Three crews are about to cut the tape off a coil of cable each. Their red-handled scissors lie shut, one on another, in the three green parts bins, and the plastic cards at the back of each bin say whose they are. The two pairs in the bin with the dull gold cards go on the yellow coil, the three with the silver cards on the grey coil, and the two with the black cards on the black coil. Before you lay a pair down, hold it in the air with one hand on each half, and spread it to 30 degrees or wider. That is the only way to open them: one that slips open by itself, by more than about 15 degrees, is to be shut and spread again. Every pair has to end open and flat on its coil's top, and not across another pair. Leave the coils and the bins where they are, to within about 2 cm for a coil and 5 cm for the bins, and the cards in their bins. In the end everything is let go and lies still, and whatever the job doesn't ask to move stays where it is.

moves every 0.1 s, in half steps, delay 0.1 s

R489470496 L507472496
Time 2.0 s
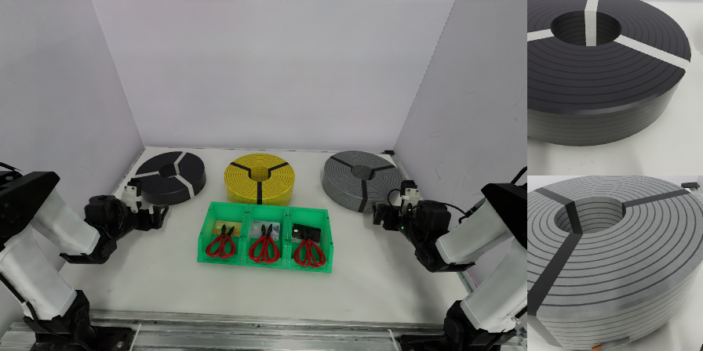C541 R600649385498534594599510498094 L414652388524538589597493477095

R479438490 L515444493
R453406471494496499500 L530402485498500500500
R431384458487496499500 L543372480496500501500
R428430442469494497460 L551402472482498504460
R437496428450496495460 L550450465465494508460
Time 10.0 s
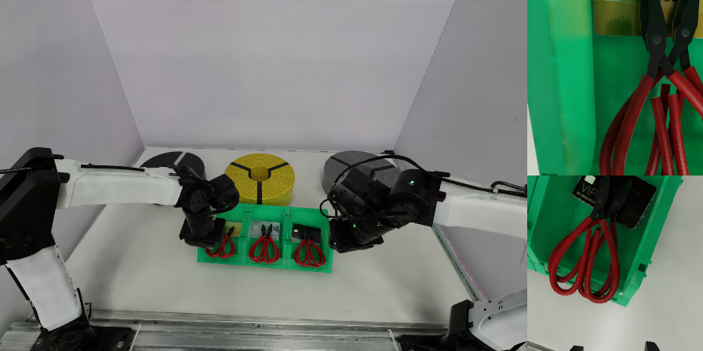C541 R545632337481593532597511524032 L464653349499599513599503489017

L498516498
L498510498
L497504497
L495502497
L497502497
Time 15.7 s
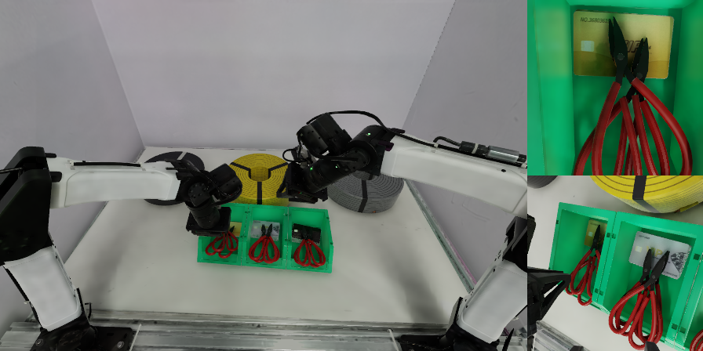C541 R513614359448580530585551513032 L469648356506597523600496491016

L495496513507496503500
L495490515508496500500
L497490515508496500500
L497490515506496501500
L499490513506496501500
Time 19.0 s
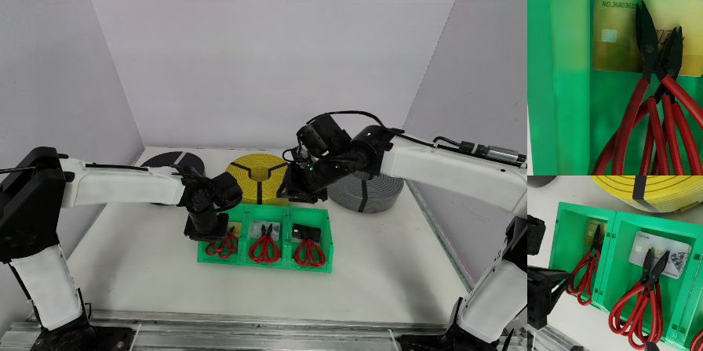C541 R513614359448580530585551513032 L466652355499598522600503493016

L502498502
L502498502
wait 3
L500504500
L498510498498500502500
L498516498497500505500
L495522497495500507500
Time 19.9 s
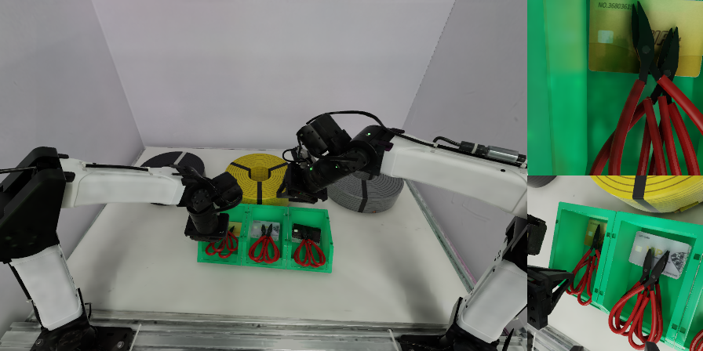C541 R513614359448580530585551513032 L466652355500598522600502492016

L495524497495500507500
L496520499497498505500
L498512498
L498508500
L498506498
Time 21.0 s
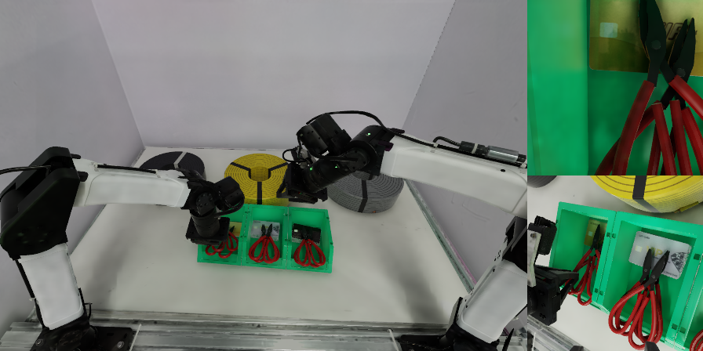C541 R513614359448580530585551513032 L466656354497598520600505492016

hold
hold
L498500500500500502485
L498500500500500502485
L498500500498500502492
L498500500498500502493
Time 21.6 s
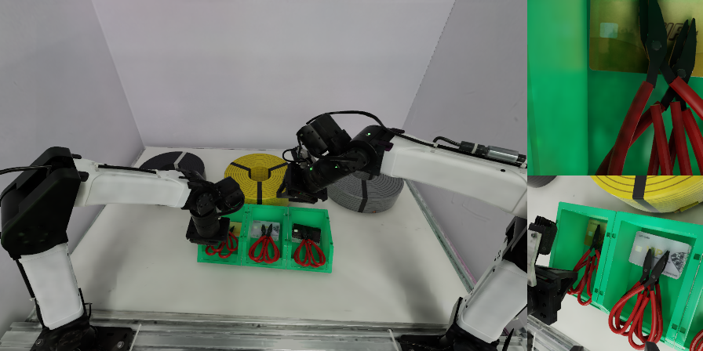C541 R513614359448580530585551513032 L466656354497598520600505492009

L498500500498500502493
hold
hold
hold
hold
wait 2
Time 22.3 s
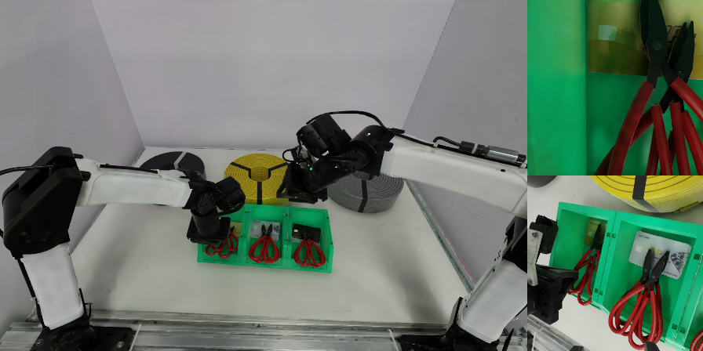C541 R513614359448580530585551513032 L466656355497598520600505493009

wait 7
L492496500501500504493
L484492499502498508493
R480494523503504505500 L484484501506498507493
R461490545508506508500 L486478503507498505493
R459490548508508508500 L491478504506498501493
R449486558511510512500 L493458508511498495493
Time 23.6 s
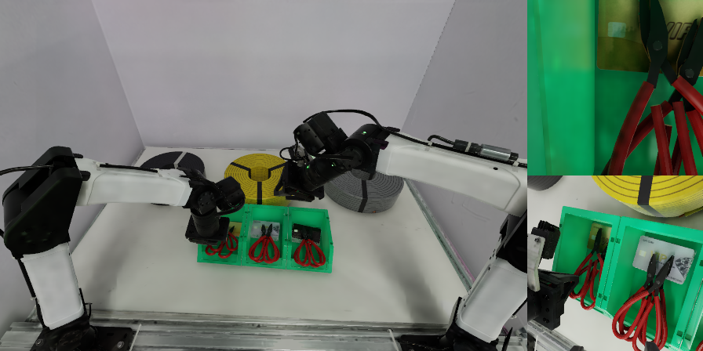C541 R510614362447579531585552513032 L465656354494598519599508493008

R446480563512512516500 L498438511516498488493
R449474564514514515500 L503430512519498486493
R464478549511512514500 L510406516525498476493
R484486528508510508500 L514392519530498469493
R496488517506508507500 L514396517528498469493
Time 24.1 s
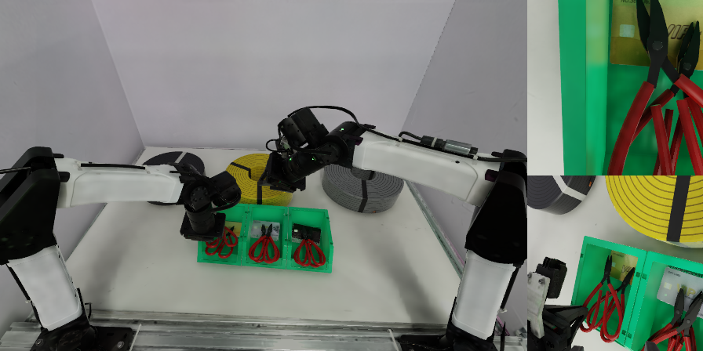C541 R501613370444575535582556512032 L463649354496597522600506493008

R497488515505506505500 L512390516530498467493
R499488513505506505500 L509390512529498465493
R499490513505506503500 L507390513529498465493
R500490510505506503500 L517402539527502474493
R502492508504504501500 L528420563525506484493
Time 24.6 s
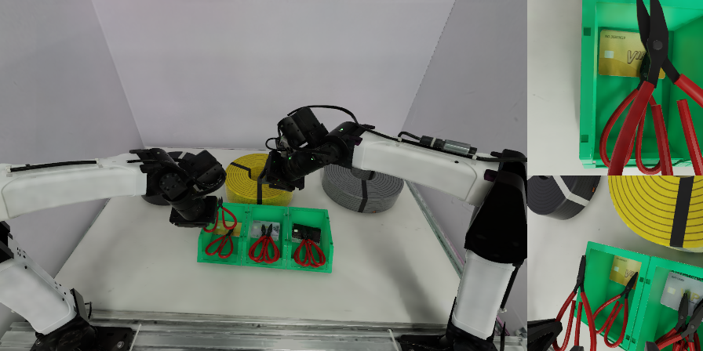C541 R501612371443574537581557512032 L464632354511593534599491493008

R501494504 L537440576523508491493
L544460591518512500493
L541476587515514505493
L543478587516514507493
L535480576515512505493
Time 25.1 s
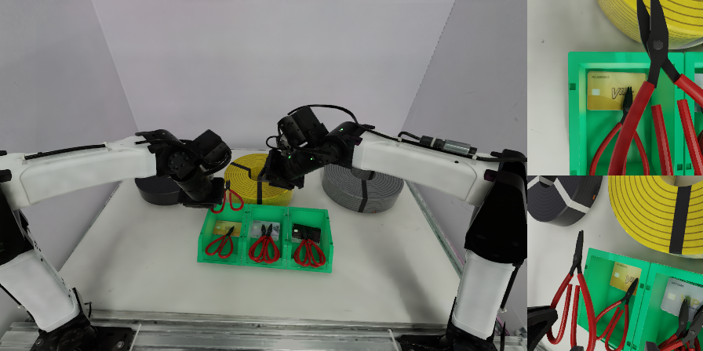C541 R501612372444573539581557511032 L469627366511592538599493488008

L530474563515510503493
L524472554515508501493
L523470548514508499493
L520472543514506499493
L519474541514504497493
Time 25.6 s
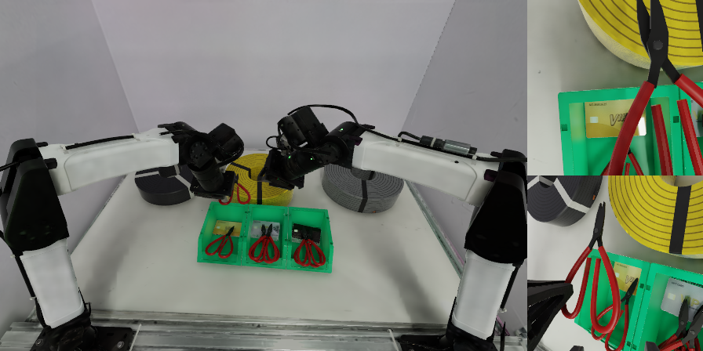C541 R501612372444573539581557511032 L472628373507592538599499483008

L519474541514504497493
L519474539513504495493
L517474541515504495493
L516472535515502495493
L515472530515502493493
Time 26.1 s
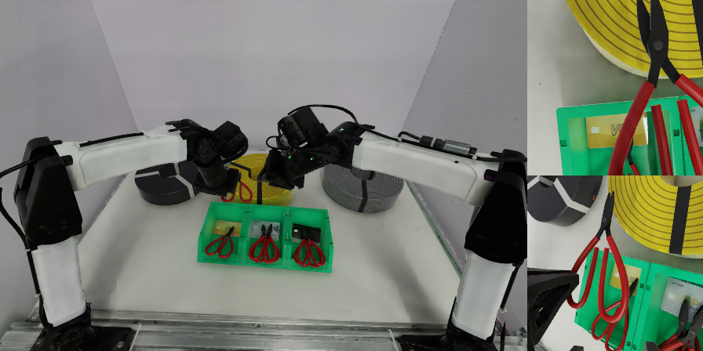C541 R501612372444573539581557511032 L474629377505592538598502480008

L514470528515500493493
L513470524514500491493
L513470524514500491493
L515470523514500491493
L515472523512500491493
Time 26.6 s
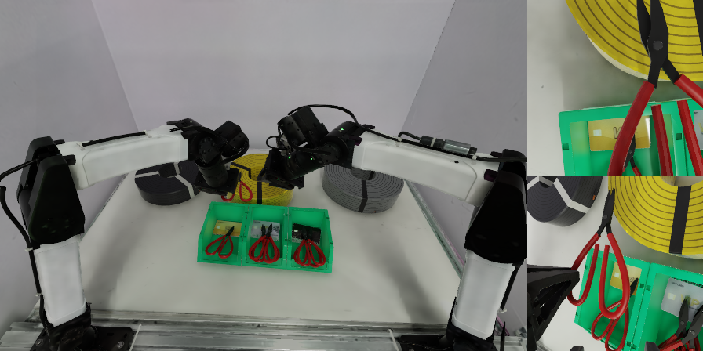C541 R501612372444573539581557511032 L474629378505592539598504480008

L515474521512500491493
L512480516508500492493
L506490509505500495493
L503494503
L500496500
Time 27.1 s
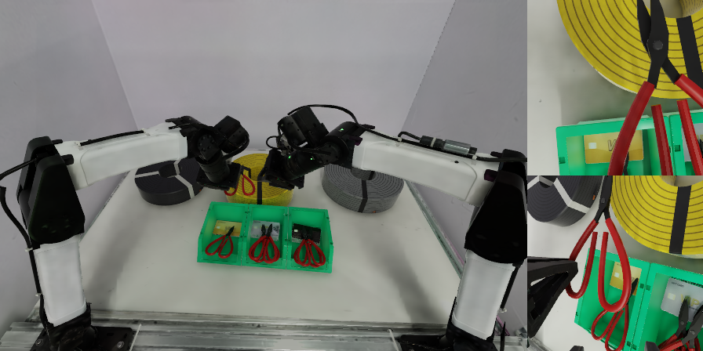C541 R501612372444573539581557511032 L476626381508590543598501480008

L500496498
L499498496
L499498496
L499498496
L497498497
L497498497
L499498496
L497498497
L499498496
R491520523505502497500 L499498496
R481534545513504495500
R482534547515504495500
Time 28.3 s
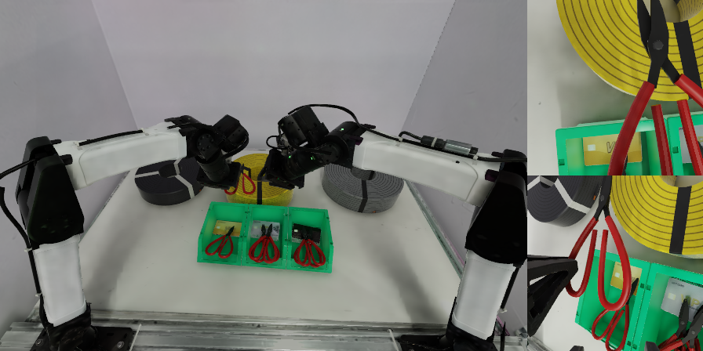C541 R501611372444573539581557511032 L476625381508589544598501480008

R469548556517502494500 L499504496
R463558555515500495500 L499504496
R460560554513500495500 L499504496
R464552549511500495500 L500504498
R472544539509500496500 L500504498
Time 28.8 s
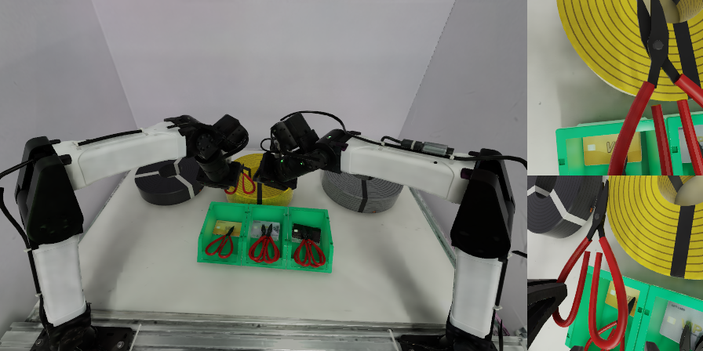C541 R498617377445571544582555514032 L476625381508589544598501480008

R476534532507498496500 L498504498
R477528527505498497500 L498504498
R479528525 L500504498
R479532525503500495500 L500504498
R482536522501500496500 L500504498
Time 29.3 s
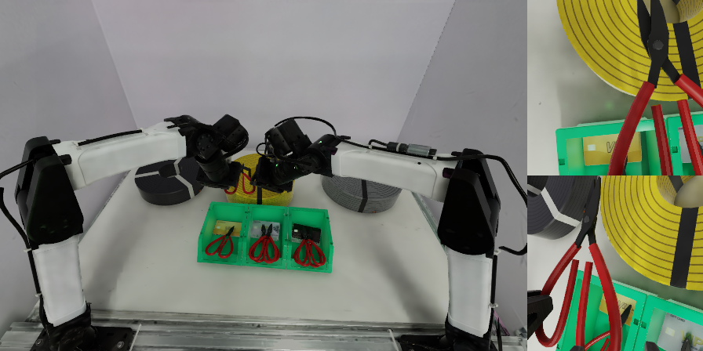C541 R496621379446572544583553515032 L476625381508589544598501480008

R482538522501500494500 L500504498
R486534519 L500504498
R485528518
R489524517
R491524516
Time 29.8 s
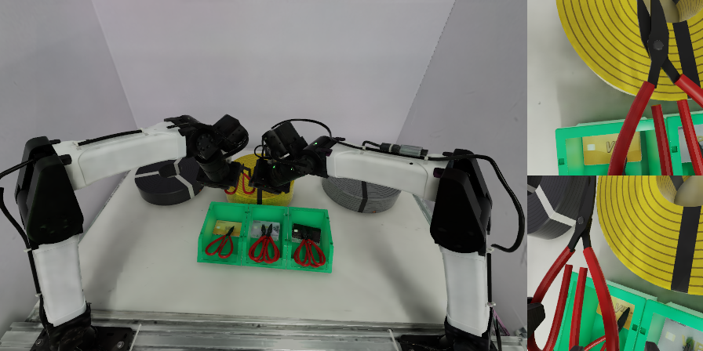C541 R495623380447573543584553514032 L476625381509589544598500480008

R491524516
R491526514
R492524512
R496516509
R497502507
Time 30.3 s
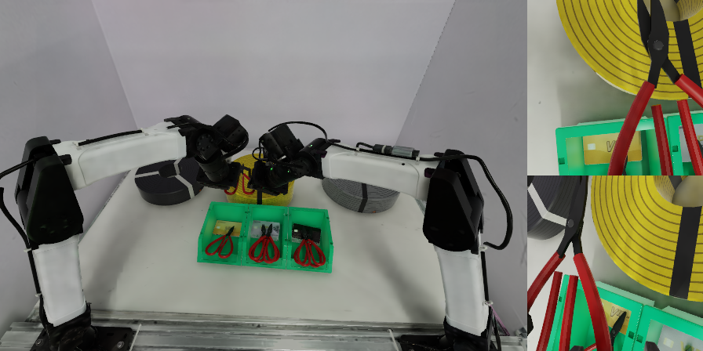C541 R494627381449574543585551514032 L476625381508590544598501480008

R497492505
R498490502
R498494500
R498494500
R498496500
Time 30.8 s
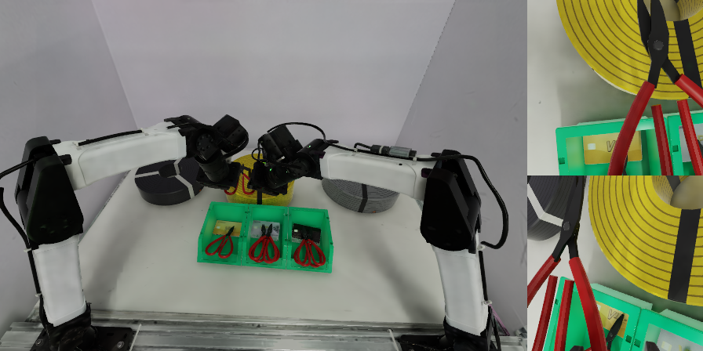C541 R494627382449574544585550514032 L476625381508590544598501480008

R500496500
hold
hold
hold
R502498498500500500469
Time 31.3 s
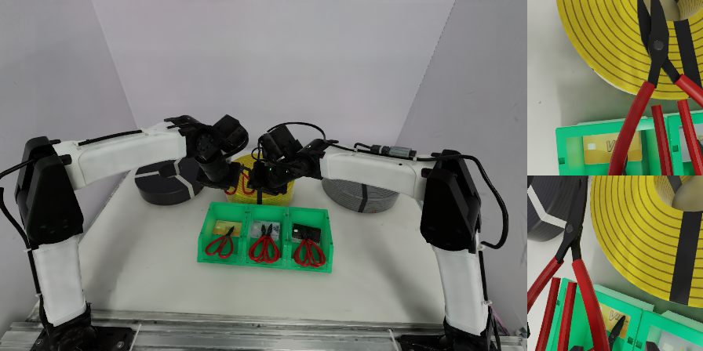C541 R493627382449574544585551515032 L476625381508590544598501480008

R502498498500500500469
R502498498500500500483
R502500498498500500491
R503500497498500500491
R502500498498500500491
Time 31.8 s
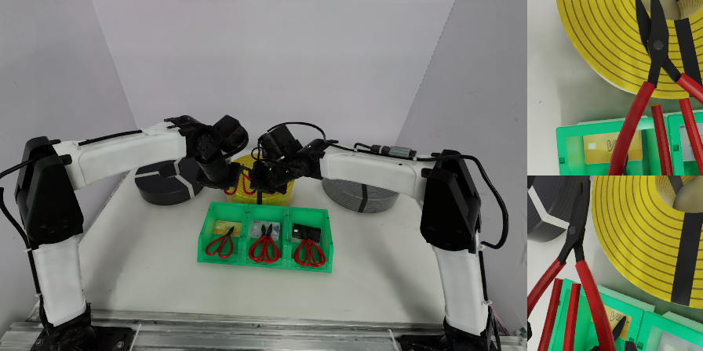C541 R493627382448573544585551515010 L475625381508590543598501480008

R508500500498488500491 L493500506500512500493
R515500505498476500491 L486500509502524500493
R521500510498464500491 L480500512502536500493
R523498511498458502491 L477498515502542500493
R523496513498456502491 L478496519502544500493
R524496515498456502491 L480496521502544500493
R517496511498466502491 L485496516502532500493
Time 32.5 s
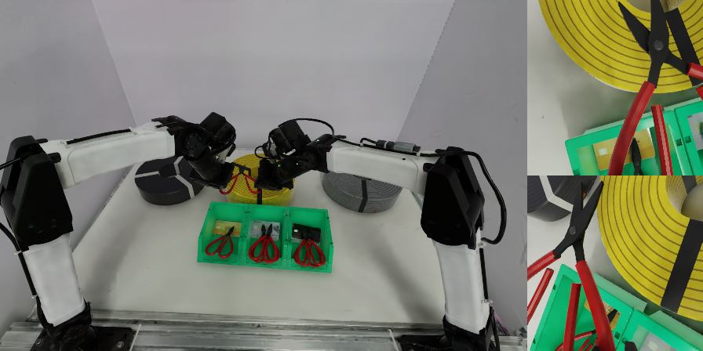C541 R496627384441574534581551529010 L473626382517590541593500463008

R506496509498478502491 L488496509502520500493
R500500502497488503522 L490498502500508502493
R498500502497492503522 L490498500
R497500503497494503520 L490498500
R498506500497494503500 L494498501
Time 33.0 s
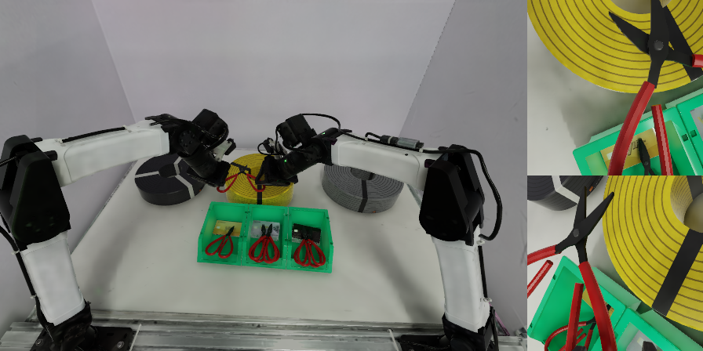C541 R499626386437573527577551539030 L471626384522590538587499451008

R498510498 L496496501
R499516496496496499500 L498492502
R499516496 L500492502
R509490504505504497500 L500492502
R521460510514510497500 L500492502
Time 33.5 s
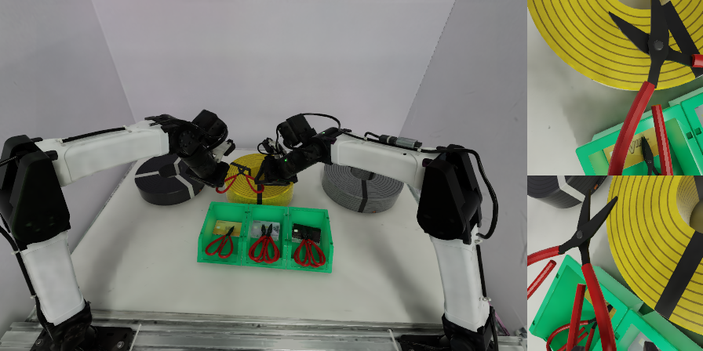C541 R498626386436573525575553540030 L471626384522590538587500451008

R533434509521518495500 L500494502
R542412507527526494500 L500496502
R541424473517528486486 L505498523502494500493
R534446441506530480486 L508502545502486500493
R524476431498526480490 L510502553502484500493
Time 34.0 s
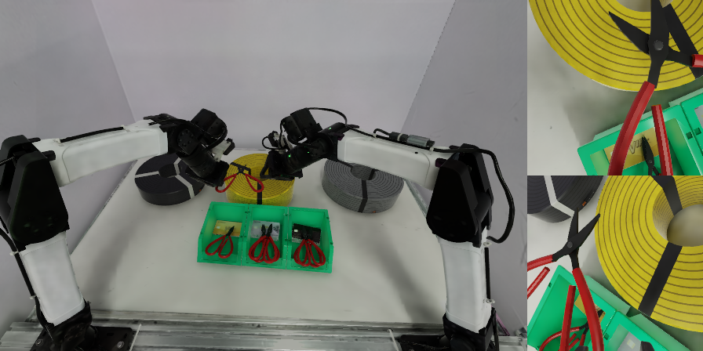C541 R502622388441573534579547538027 L470626384522590539587500451008

R519508418489526476500 L514514575502476500493
R525522419484528473500 L514530583498470502493
R533516425484530473500 L515536589497468503493
R534512419484532473500 L513550577497470503493
R534508413483532471500 L507562560497474503493
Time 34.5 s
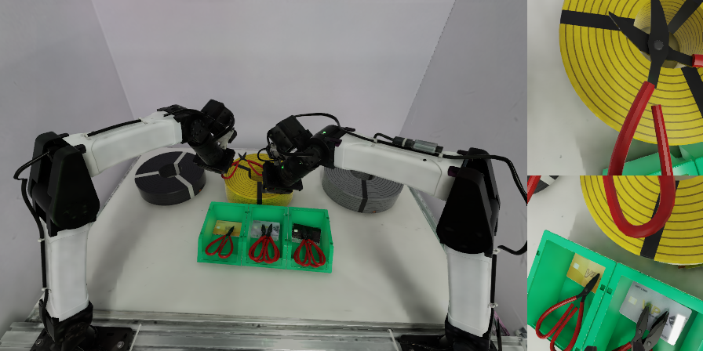C541 R502623374454582534588538528017 L473624397518588544592501461008

R531498426489530476500 L502560538497480503493
R531498424488530474500 L506564529498486502493
R530502422488532472500 L510566527502490500493
R530504432490530473500 L511560524503492497493
R530516430488528472500 L508572519500494498493
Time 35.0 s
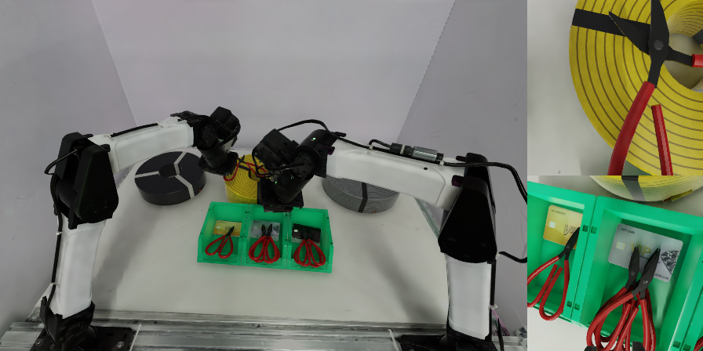C541 R504626358472592528596526512017 L472633403511589544595503470008

R531528436487528470500 L508572517500494498493
R532530442489526470500 L510570516
R530524449492524473500 L509568514
R528516457495520477500 L509556514
R525510466498518480500 L509544514
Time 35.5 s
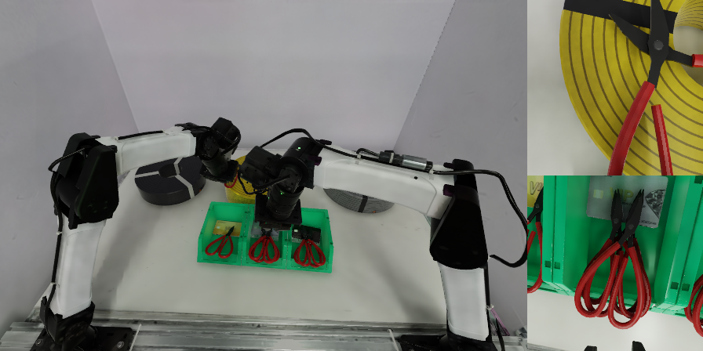C541 R505630346486597520599514501017 L472640403511589544596503471008

R525506474500516482500 L509536514
R524508476500514482500 L506536511
R522506479501512484500 L506536509
R520506479501512484500 L504538509
R522508479501510484500 L504534507
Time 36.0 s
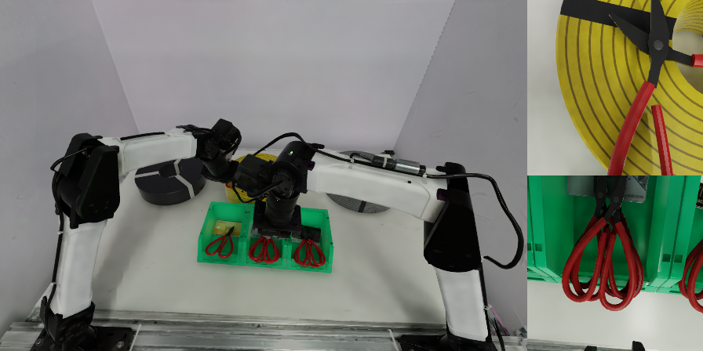C541 R506631342492598517599509495017 L473641404512588545596502471008

R520506481503510485500 L503524503
R519504486503508487500 L500508502
R518502490506506489500
R517500494506506489500
R516500497506504490500
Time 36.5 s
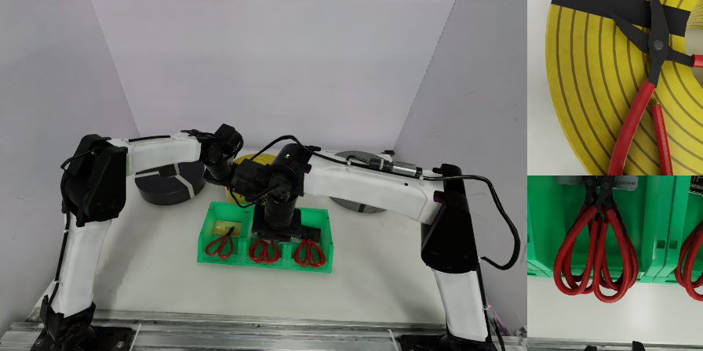C541 R507632339495599515599506492017 L473645405511589545596502473008

R516500497506504490500
R516500497506504490500
R516500497506504490500
R514500497505502493500
R509500502
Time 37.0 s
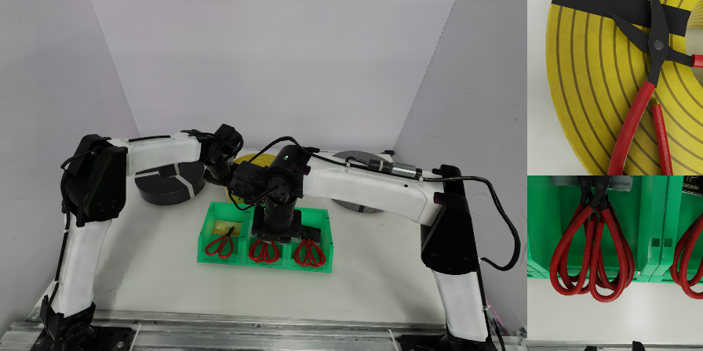C541 R507632339497598517600504491017 L473645405511589545596502473008

R507502503
R504502501
hold
hold
hold
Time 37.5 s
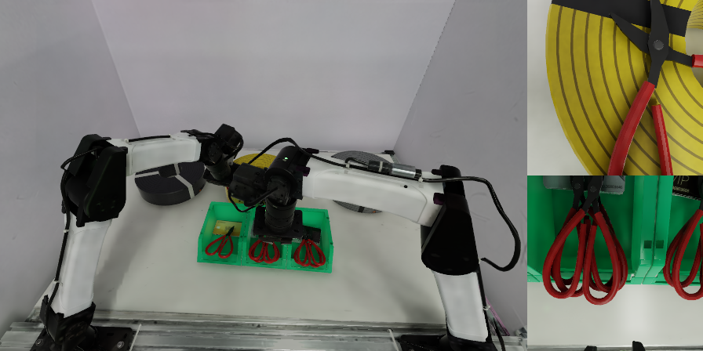C541 R508632339499598518600502491017 L473645405511589545596502473008

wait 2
R498496500
R498496500
R498496500
R500496500 L500498498500500500514
R498496500 L500498498500500500509
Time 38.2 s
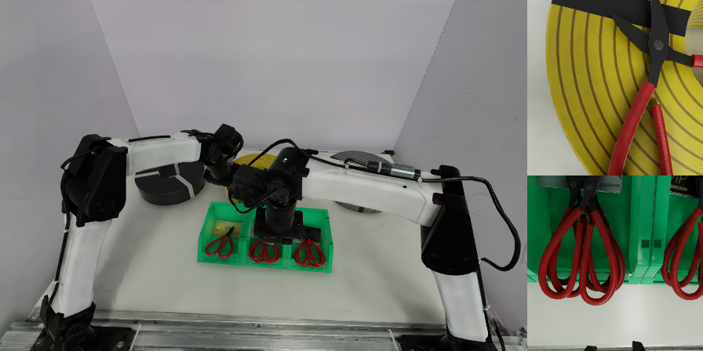C541 R509632339500598518600502491017 L473645405511589545596502473008

R498496500 L500500498500500500507
R498496500
R498496500
R498496500
R498496498
R490512510508498508500 L500476498503500497500
R480530523518498517500 L500454500509500494500
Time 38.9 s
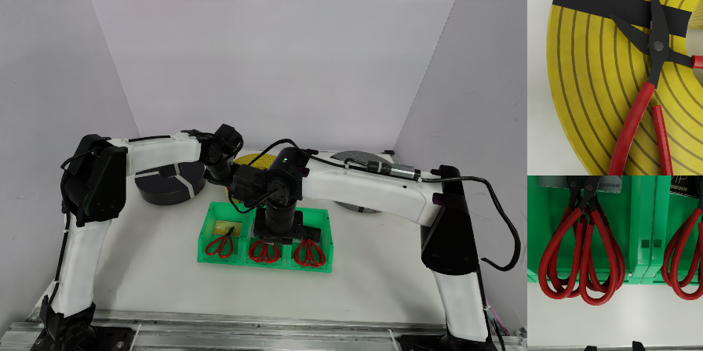C541 R509632339500598518600502491017 L473645405511589545596502473017

R485556534526498515500 L501426496514500489500
R484564547532500514500 L505396495519502486500
R477538546530500514500 L506402501517500486500
R480528539522500507500 L513410485510500492515
R486516528515500503500 L516434470502500498515
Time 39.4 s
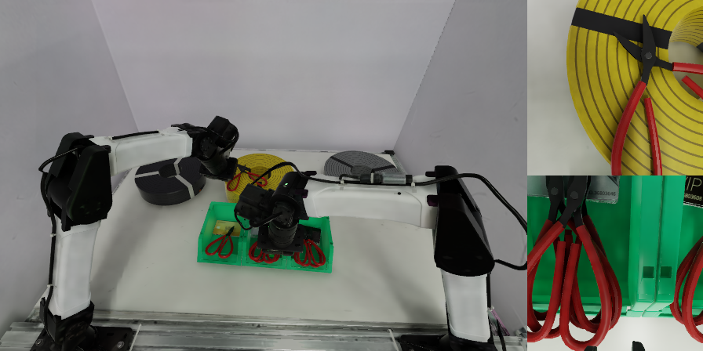C541 R510645341498597525600504491017 L472635404514586550596500473019

R494520522509500496500 L517446457497500503510
R503528514506500490500 L521444455495500503500
R505528511504500491500 L515442458
R503528512504500491500 L509442467498496502500
R502526510504500491500 L502450473
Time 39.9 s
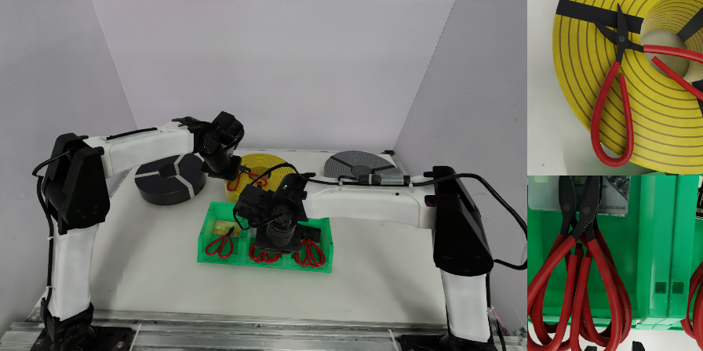C541 R509645343497596529599506491017 L476631398513588547596501472031

R502524510505500493500 L503452477498496502500
R502522510505500493500 L503456477
R502520510503500493500 L506456478
R502520508503500493500 L506460478500498500500
R499514506 L506460480
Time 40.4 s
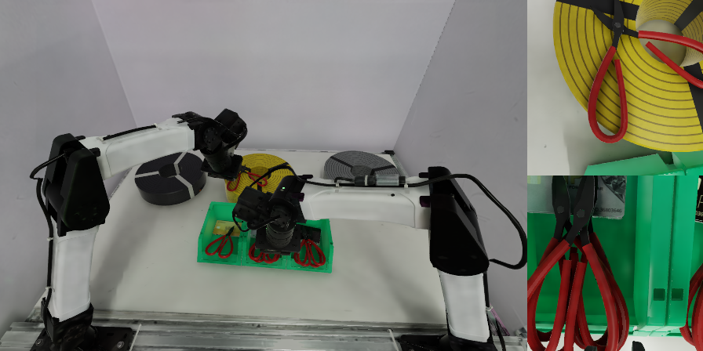C541 R509646343499596529600504491017 L476628394510589545596503473031

R497504505 L506458489
R497496503 L503462493
R496494501 L501464496
R496494501 L503464497
R498494500 L503464497
